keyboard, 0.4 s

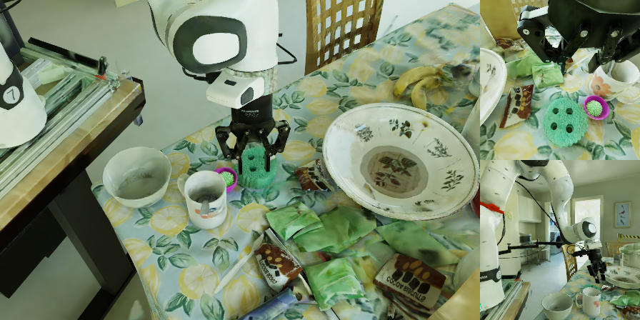R 26 629 495, 4 96 -28, -99 -1 -15, 47. Camera 749, 0 77 63, 100 0 0

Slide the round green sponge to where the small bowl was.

> d2 f26 w2 i1 x1
